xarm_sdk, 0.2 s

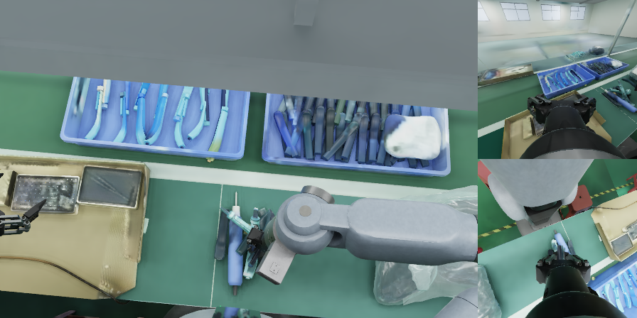R 240 -26 123, -6 23 -97, 39 90 19, 19. L 307 442 251, 75 -31 -58, -40 -91 -3, 103. Camera 115 -4 1154, 31 3 -95, 10 -99 0
right.set_servo_cartesian([240.1, -26.4, 122.7, 168.9, -8.4, 157.9])
right.set_gripper_position(154)
left.set_servo_cartesian([306.5, 442.0, 251.3, -177.0, -54.6, -26.3])
left.set_gripper_position(850)

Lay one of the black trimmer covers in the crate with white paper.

right.set_servo_cartesian([241.8, -26.7, 149.5, 168.6, -8.0, 158.0])
right.set_gripper_position(0)
